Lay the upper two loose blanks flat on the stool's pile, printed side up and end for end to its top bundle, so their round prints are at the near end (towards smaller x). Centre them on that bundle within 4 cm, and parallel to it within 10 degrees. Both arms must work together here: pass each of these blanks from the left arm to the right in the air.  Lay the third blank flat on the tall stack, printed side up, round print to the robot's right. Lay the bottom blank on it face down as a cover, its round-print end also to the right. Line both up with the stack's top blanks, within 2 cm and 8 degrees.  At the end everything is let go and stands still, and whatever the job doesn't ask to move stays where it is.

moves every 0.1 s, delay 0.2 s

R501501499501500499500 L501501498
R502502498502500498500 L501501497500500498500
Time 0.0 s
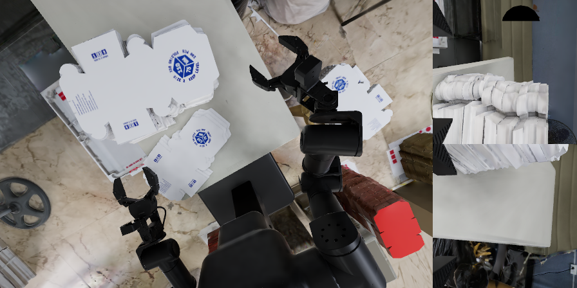C604 R530659289442557559572500570108e586655180 L418662193462525589592499539108e477639056

R504503495504500495493 L503503492501501496494e485489487
R505505492505500493493 L504503489501501494494e482484483
R506508489508500491486 L505509484500501493489
R508509487510500489489 L506508482502501492492
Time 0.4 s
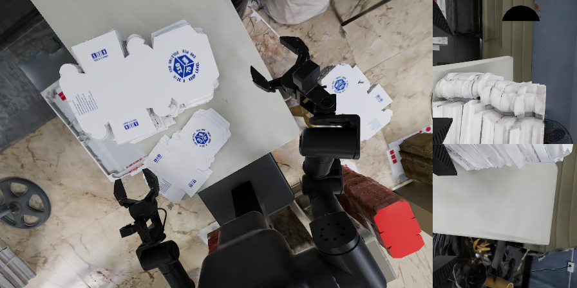C604 R532660287447556564572489569103e589654174 L419663190465526590592492538103e475635052

R509512483510500487483e530490470 L506508479502501490488e497479484
R510513482511500486487e535486470 L505509478501501490491e492477482
R511513481511499485482 L506510478501502491488
R511515480510499485487 L507510478501501490491
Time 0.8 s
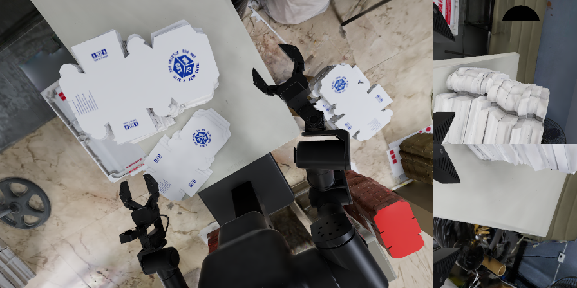C604 R537663283459553574569464563084e598651163 L422665182471527592591477535091e475628047

R510514481511499486482 L506510478501501490488
R510514481511499486487 L506508479501501490492e495479488
R511515481511499485482e527479483 L505509478501501490488e492479488
R510515481511499485487e526479488 L507509479501502490491
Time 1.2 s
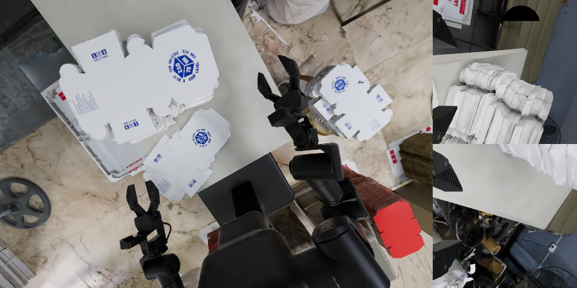C604 R541665278468546583560443556067e607645154 L424667175476528593587465533080e475621043

R510516481510499485482 L506510478501501490488
R510516481510500485487 L506509478502501491491
R508514478511499487484 L506509478501501490488
R505514475510497488490 L506509478501501490491e493483493
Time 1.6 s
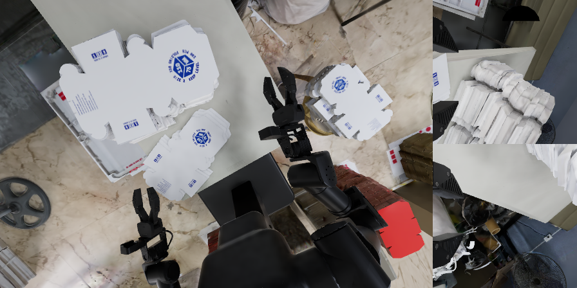C604 R547669271478534591544420541045e616637147 L428670166483528595581450529066e474614039

R503514469509495489489 L506508479501501490488e492483493
R499511465509493490493 L508510479501501490492
R496511461507492493494 L507509480501501491488
R494509461506491495500 L505508481501501492491
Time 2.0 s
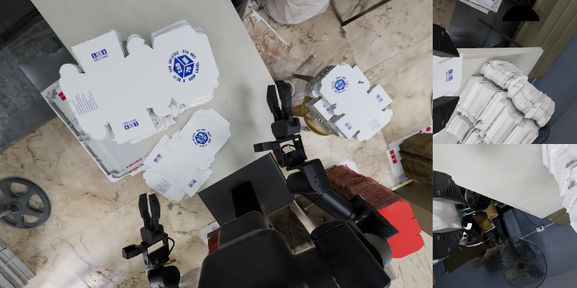C604 R547671261477524594531410530034e621631143 L430672159488527596574439527055e473609037

R496507468504492496500 L503506486501501494494
R495507469503492496500 L504506487501501494491
R493504465505491496500 L505506486501501493493
R493506464504491497500 L504507485500501493495
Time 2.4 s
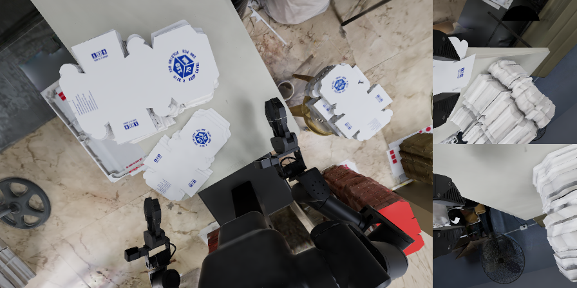C604 R544672246466516593522405524031e626622140 L432675152492525597567430524044e473605036

R493507464504491497500 L504506486500501493492
R492504463505491496500 L505506486501501493493
R493505464504491497500 L505506486501501494495
R493505464504491497500 L505507485501501494494
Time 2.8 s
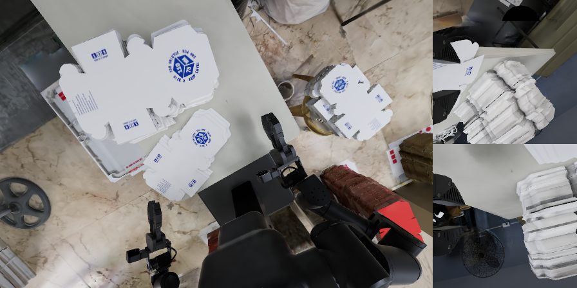C604 R541673234456511589515403519031e629617140 L434676147496524597561424522037e472603036

R493505464505491496500 L505508485501501493495
R492505465504491497500 L504508486500501493500
R492505465504491497500 L505508486501501493500
R492503463505491497500 L505509485501501493500
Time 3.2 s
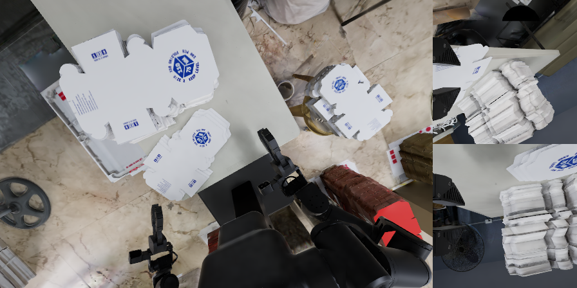C604 R538674220445506584509401514031e631613140 L436678142499522597554418519032e471602035

R493504464504491497500 L505510486500501493500
R494504467504492497500 L505509487501501493500
R494503471504493498500 L505509487501501493500
R495503475503494498500 L504509488501501494500
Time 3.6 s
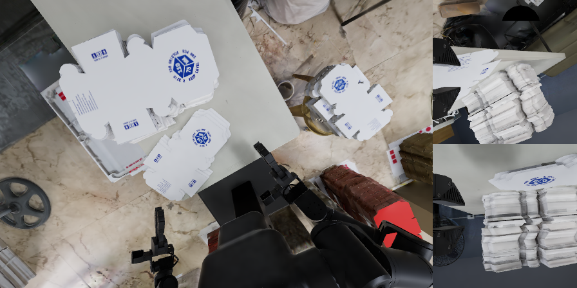C604 R534674205435502576504400506031e632611139 L438682136503520598544412516031e469602035

R497502483502496498500 L502505493501501497500
R498502486501497499500 L502505494500501497500
R498502487501497499500 L502504495500501497500
R498502488501497499500 L502504495500500497500
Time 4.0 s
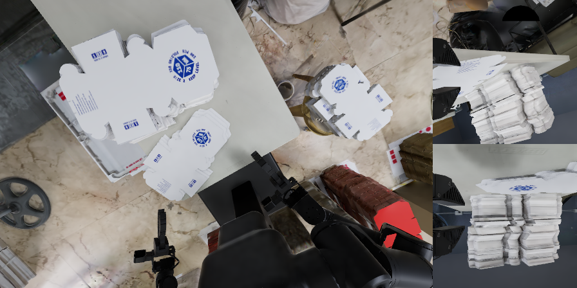C604 R533674199431501572502400503031e632611139 L439683133505519598540410515031e468602035

R499501490501497499500 L502503496
R499501491501497499500 L502503496501500498500
R499501493 L501502497
R499501493501499500500 L501502497500500498500
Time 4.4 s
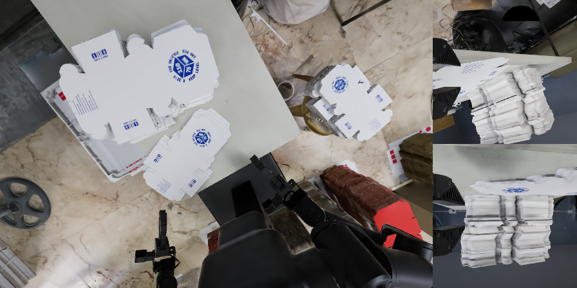C604 R532675195428501569501400501031e632610139 L439684131506518598537408514031e467603035

R499501492501498500500 L501502497
R499501494 L501503497
R499500497 L501502498
R500500498
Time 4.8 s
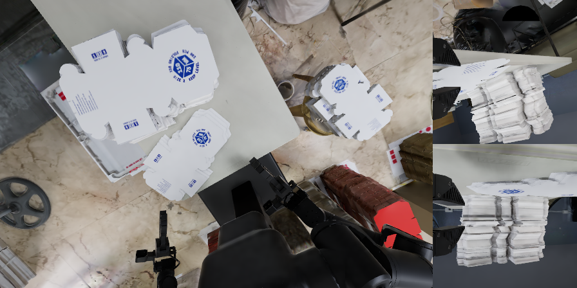C604 R532675192427500568500400500031e632610139 L440685130506518598536408514031e467603035

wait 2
L500502502501501497500
L499504504502500494500
L498508509504499489500
L498511511506499485500
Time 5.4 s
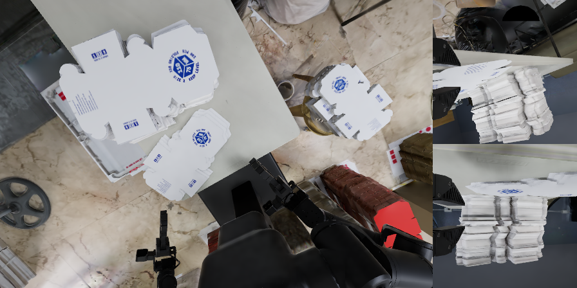C604 R532675192426500568500400500031e632610139 L439686131507515599530405512031e465607037

L496513514507500484500
L496514514507499484500
L497511516506499486493
L499509517505499489493
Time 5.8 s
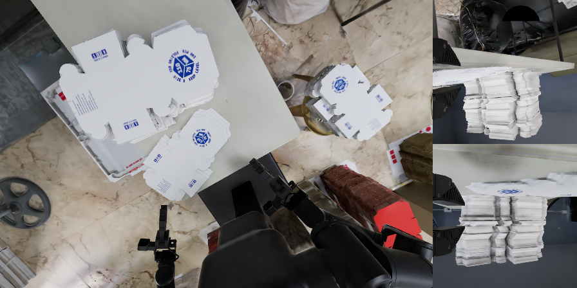C604 R532675192426500568500400500031e632610139 L438690135508504600509401504031e461614039

L499504519503500495488
L500502520501500498491
L500500515500500499491
L501499511501500500494
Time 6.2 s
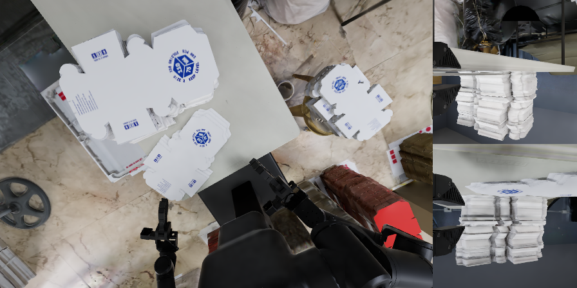C604 R532675192426500568500400500031e632610139 L438693142507500600500400500020e458621043

L501499506501500500482
L501500503500500500483
L500500501500500500490
hold
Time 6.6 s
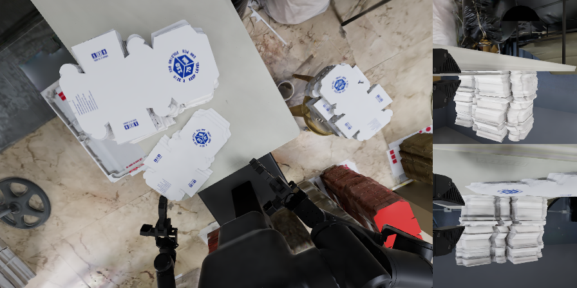C604 R532675192426500568500400500031e632610139 L438693145507499600499400499001e458623044

L500496500
L501492500
L500481504500503500499
L500473507500505500499
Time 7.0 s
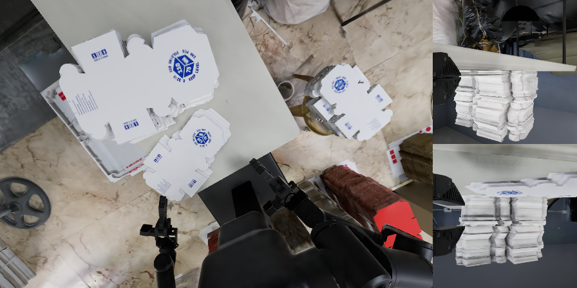C604 R532675192426500568500400500031e632610139 L438691146508499600499400499001e457620043

L500466513500509501499
L502465517500512500499
L500472514500510500499
L501482509500507501499
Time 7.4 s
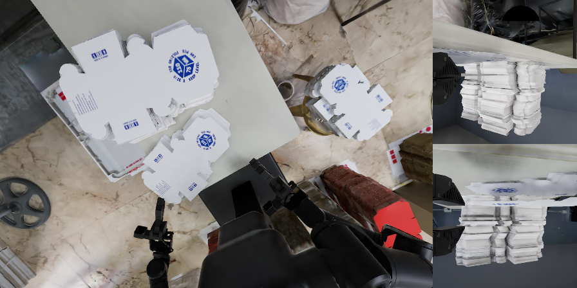C604 R532675192426500568500400500031e632610139 L439678151520499598499400500001e452615041

L501492503e498498500
L500497502
hold
hold
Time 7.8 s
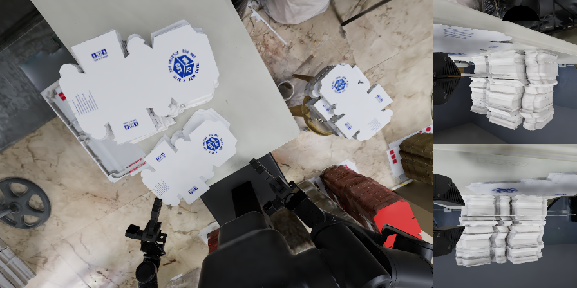C604 R532675192426500568500400500031e632610139 L439675152525500597500400500001e448612041

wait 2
L503500503
L507500506
L516498513500502499499
L523498519500503500499
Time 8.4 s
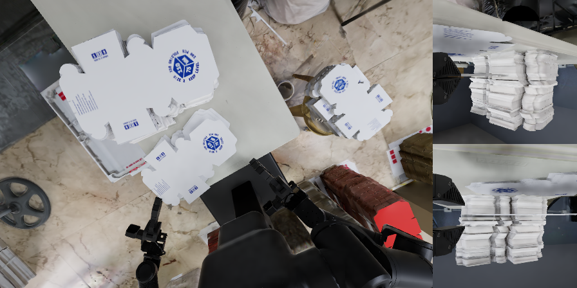C604 R532675192426500568500400500031e632610139 L440675153525500597500400500001e449613041

L527497523501504500499
L528498524501504499499
L526498523501504500499
L527497522501503500499
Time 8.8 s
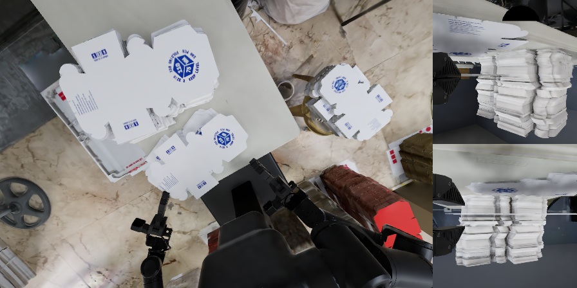C604 R532675192426500568500400500031e632610139 L451676163531501595500400501001e450618043

L528497523501503500499
L528497523501504500499
L527497524501504500499
L528497524501503500499
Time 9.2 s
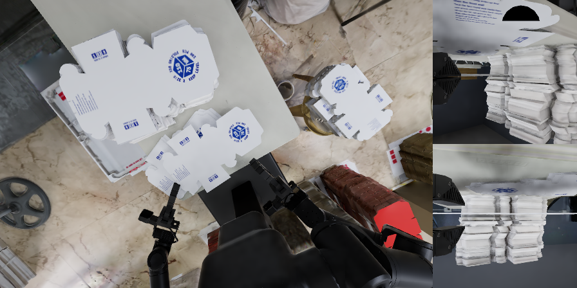C604 R532675192426500568500400500031e632610139 L461675171535501594500400501001e452623045

L527497522501503499499
L527497522501503499499
L528497523500503500499
L526496521501503500499
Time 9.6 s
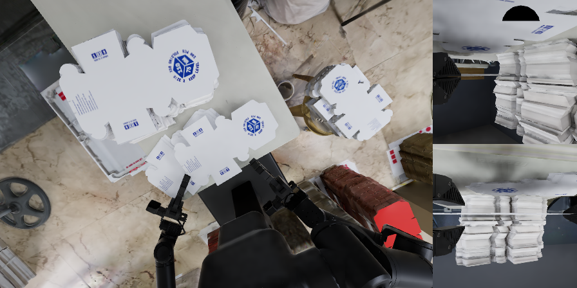C604 R532675192426500568500400500031e632610139 L472676180539501592500400501001e454630049

L526496520501503499499
L525499520500503499499
L522498517
L514499511501502500499e510510508
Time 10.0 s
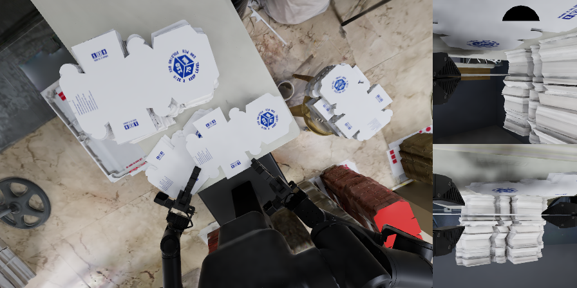C604 R532675192426500568500400500031e632610139 L483675188543501590500400501001e458636054

L511500509
L509500509
L510499508500501500499
L508500506
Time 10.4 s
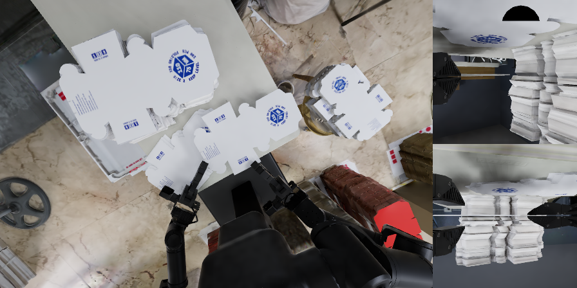C604 R532675192426500568500400500031e632610139 L489675193545500589500400500001e461640057

L506500506
L505500504
L505500504
L506500504500501500499
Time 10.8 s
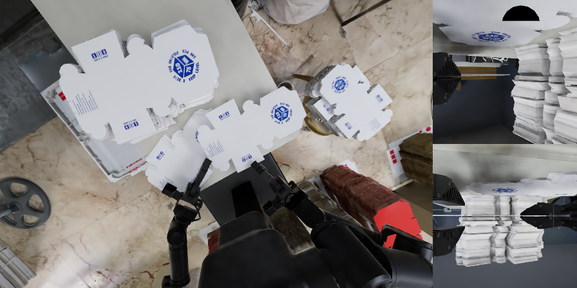C604 R532675192426500568500400500031e632610139 L491675194545500589500400500001e462642059

L506500505
R500500500501500499470 L503500503
R500500500501500499470
R500501500500500500479
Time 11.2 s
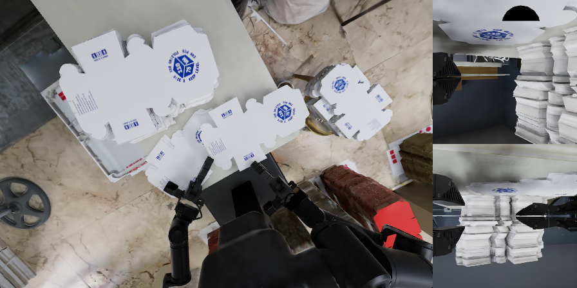C604 R532675192426500567500400500022e632610139 L493674196546500589500400500001e463643060

hold
hold
hold
hold
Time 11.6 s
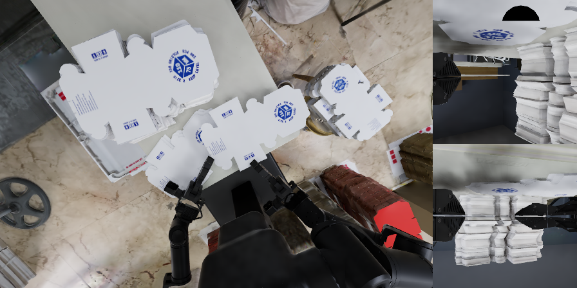C604 R532675192426500567500400500002e632610139 L493675196546500589500400500003e463643060

L500500500500500500529
L500500500500500500529
R504499503500501500500 L499500498500500500524
R508499506500503500500 L497500496500500500510
R520499512500505500500 L493501491
R528499516500507500500 L491500488
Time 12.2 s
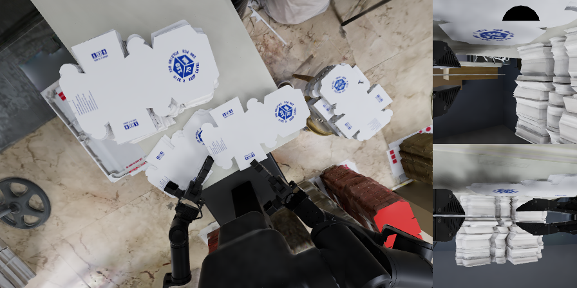C604 R533675193427500569500400500002e633609139 L493675195546500589500400500028e463642059

R531499518500507500500 L489501486
R532499518500508500500 L489500486
R532500518500508499500 L488501485499499501500
R532501518500508499500 L488501484499499502500
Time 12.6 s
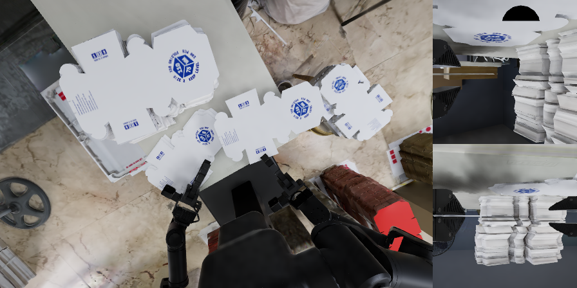C604 R547675201436500577500400501002e634606139 L488675190546500589500400500029e460638056

R532501519500509500500 L486501483499498502500
R532501519500509500500 L485501483499498502500
R521500512500506500500 L491501488
R522501512500507499500 L489502488500498503500
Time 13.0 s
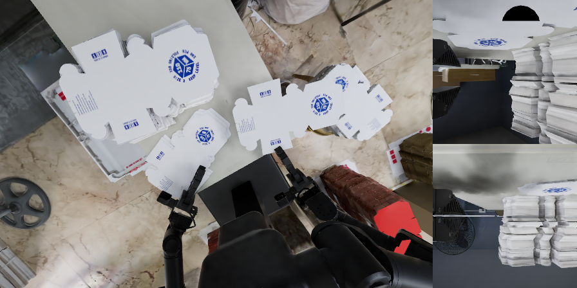C604 R558676207445501584500400501002e635604139 L483675184544502590503400501029e459634052

R528503516500510499500 L486501484500497504500
R533503518500511499500 L484503481499497504500
R522502512500507500500 L490502487499498502500
R522502512500507500500 L489502487499498503500
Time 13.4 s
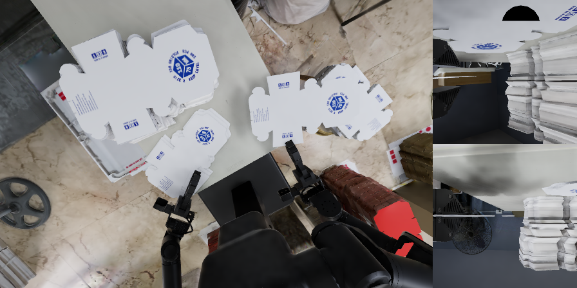C604 R569677213456501590499400501002e634603137 L478675179541504591507400501029e458629048

R528503516499510500500 L486501483499497504500
R532503519500512499500 L483502480499496504500
R521501512500507499500 L490502487499498502500
R521504512500508500500 L489502487499498503500
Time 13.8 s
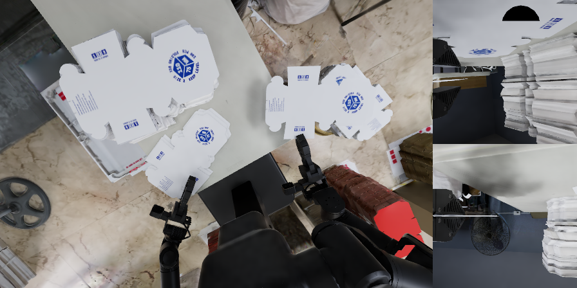C604 R580678219469502595499400502002e633603135 L472676172536507593511401503029e458623044

R528507515499511500500 L485501483499497504500
R532508518499512500500 L483503479499496504500
R520504512500507500500 L490502487499498502500
R520507510500507500500 L489503487499498503500
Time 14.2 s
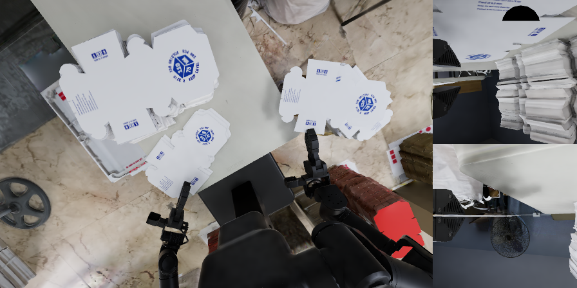C604 R591681225482504598500400504002e631605134 L467676166532509594515401504029e459617041

R527513512499510500500 L485502483499497504500
R531516514498512499500 L482503479499496504500
R518509509499508500500 L489503487499497502500
R517511508500508500500 L490503487498498503500
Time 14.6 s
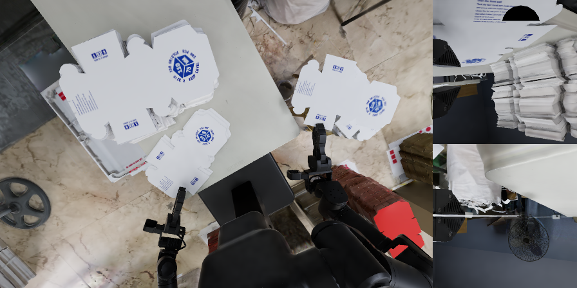C604 R600686229495506600500400506002e629609132 L462676160528510595519402505029e460613039

R524518509499510500500 L486502483499497504500
R529521511498512500500 L483502480499496504500e510489495
R519512508499508500500 L489503486499497502500
R517514506500508500500 L489504487499498502500
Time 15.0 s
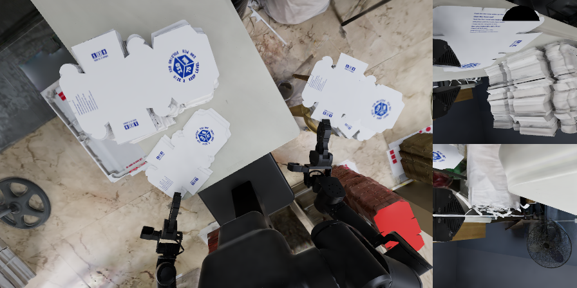C604 R609693232508508599501400508002e626614132 L457677155524512596523403506029e462609037

R523522506499510501500 L486504484499497504500
R526525508499511501500 L482505480498496504500
R516514506500507500500 L489503487499498502500
R514517504500506500500e495515510 L489505488499498503500
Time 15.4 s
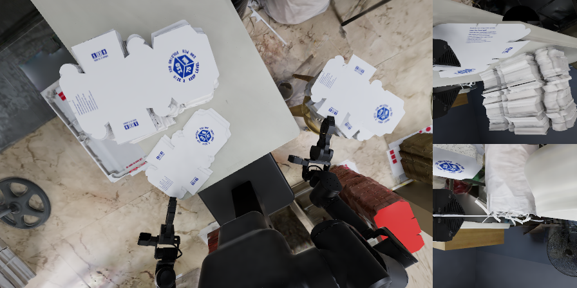C604 R618701234520510597502400509002e622621132 L452678149520514597527404508029e464607036

R519525502500508501500e493519513 L487506485499497503500
R520529504500509501500 L485508482499496503500
R510517504500505501500 L491505488499498502500
R508519502501504501500 L491507489499498502500
